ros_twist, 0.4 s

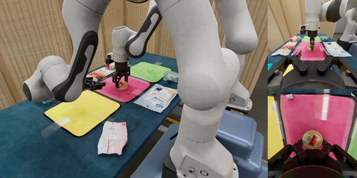R 516 6 31, 1 0 -100, 1 -100 0, 74. L 514 193 129, 0 -96 -28, -100 0 0, 85. Camera -68 691 520, 51 -70 -50, -81 -59 0

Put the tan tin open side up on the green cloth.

right_twist: {linear: {x: 0.001, y: -0.009, z: 0.062}, angular: {x: 0.00, y: 0.00, z: 0.00}}
right_gripper: {position: 0.034}
left_twist: {linear: {x: 0.006, y: -0.099, z: -0.032}, angular: {x: -0.10, y: 0.00, z: 0.01}}
left_gripper: {position: 0.085}
